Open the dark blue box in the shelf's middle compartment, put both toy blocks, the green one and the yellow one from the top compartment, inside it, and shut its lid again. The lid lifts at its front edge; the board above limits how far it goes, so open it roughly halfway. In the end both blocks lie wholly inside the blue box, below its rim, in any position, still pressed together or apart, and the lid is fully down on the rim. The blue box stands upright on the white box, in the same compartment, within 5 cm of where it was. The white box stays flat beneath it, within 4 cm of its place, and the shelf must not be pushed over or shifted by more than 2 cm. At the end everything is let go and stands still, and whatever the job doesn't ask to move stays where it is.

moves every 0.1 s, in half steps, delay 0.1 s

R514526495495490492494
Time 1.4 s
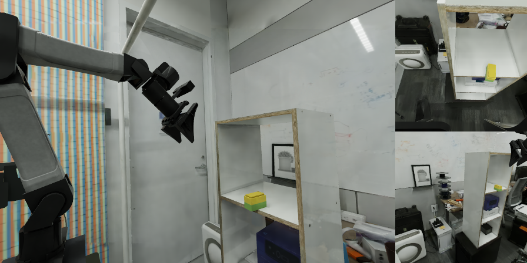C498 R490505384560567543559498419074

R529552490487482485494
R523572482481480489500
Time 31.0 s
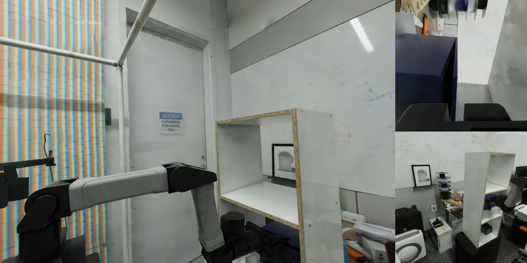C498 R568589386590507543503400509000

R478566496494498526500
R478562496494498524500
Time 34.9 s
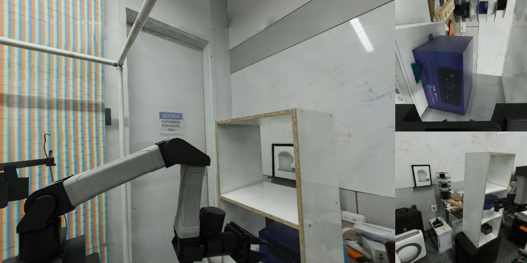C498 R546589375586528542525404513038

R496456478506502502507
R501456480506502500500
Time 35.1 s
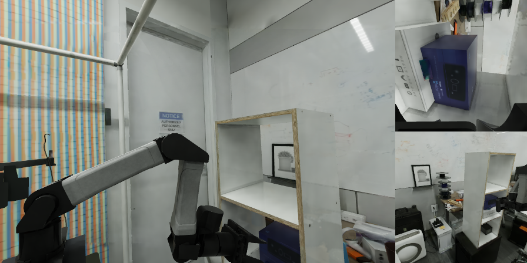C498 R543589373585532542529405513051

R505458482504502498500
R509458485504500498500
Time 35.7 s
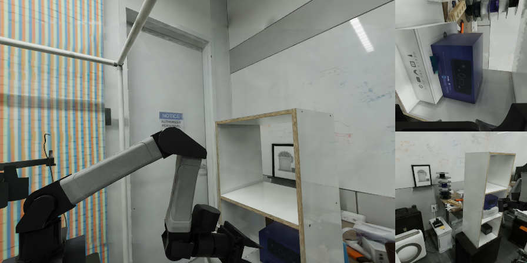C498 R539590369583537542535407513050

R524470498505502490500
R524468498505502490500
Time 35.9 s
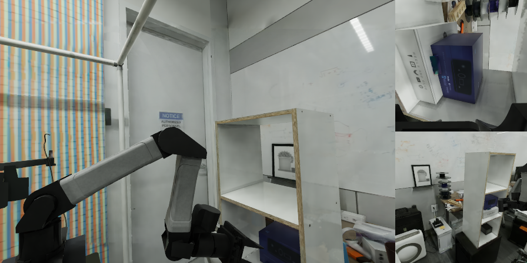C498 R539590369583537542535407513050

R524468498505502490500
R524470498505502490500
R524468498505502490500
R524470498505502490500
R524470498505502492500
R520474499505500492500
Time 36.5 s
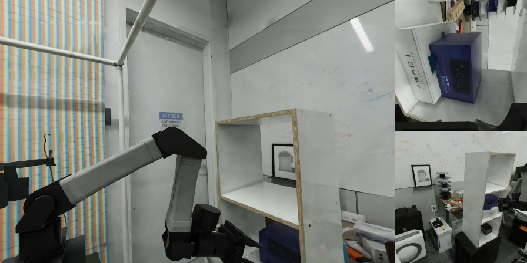C498 R540589369584535541534407512050

R512480501
R510482503
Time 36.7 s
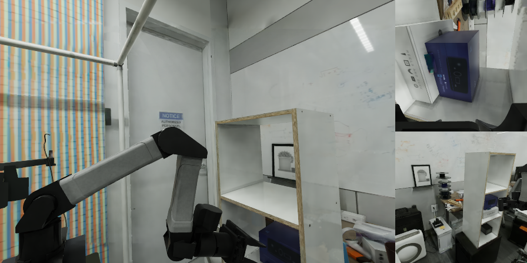C498 R541588369584534541533406511050

R506486504
R506488504
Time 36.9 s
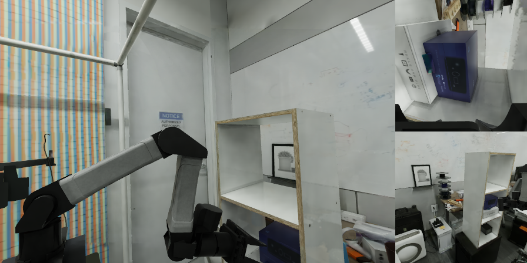C498 R542587369584533542532406511050

R504492502
R502496500
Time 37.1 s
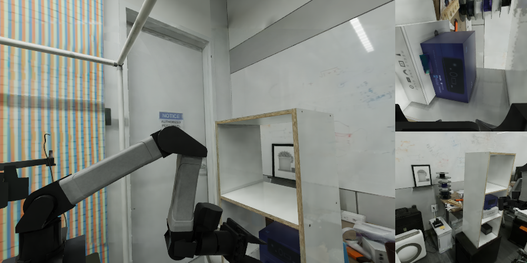C498 R542586369585533542531406510050

hold
hold
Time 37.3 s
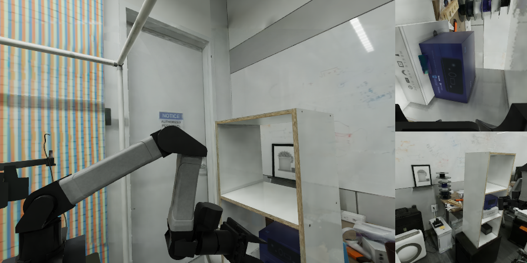C498 R542586369585532542531405510050

hold
hold
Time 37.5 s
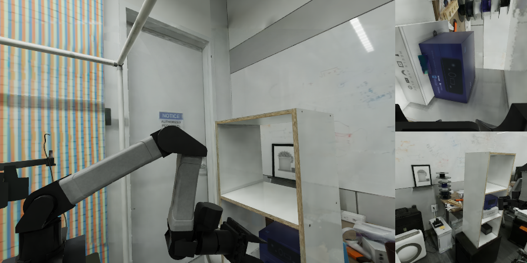C498 R542586369585532542531405510050

hold
hold
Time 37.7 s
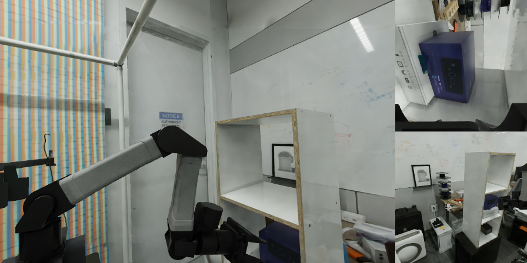C498 R542586369585532542531405510050

hold
hold
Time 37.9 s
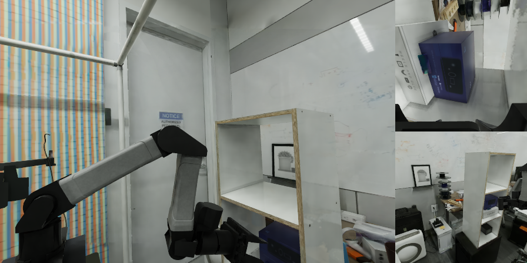C498 R542586369585532542531405510050

hold
hold
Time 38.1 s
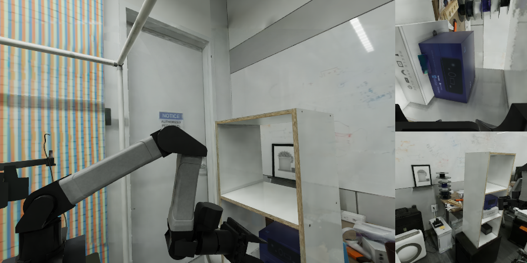C498 R542586369585532542531405510050

hold
hold
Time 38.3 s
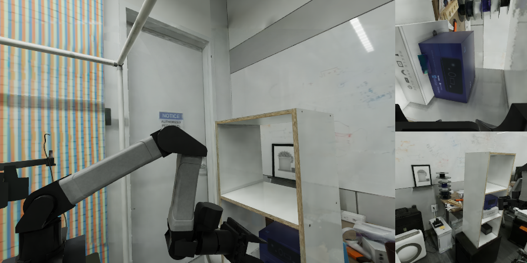C498 R542586369585532542531405510050

done
